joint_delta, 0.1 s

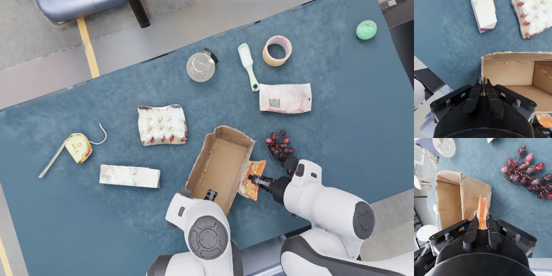R joints -80 23 99 -170 21 193 -16, 381 -74 118, 32 41 -85, -50 -69 -52, 14. L joints 28 -18 -57 -157 -22 143 -104, 347 97 132, -2 4 -100, 76 -64 -4, 5. Camera 483 48 952, 7 -3 -100, -30 -95 0

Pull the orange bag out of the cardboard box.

R488472515489515490502499 L500500500500499500501495
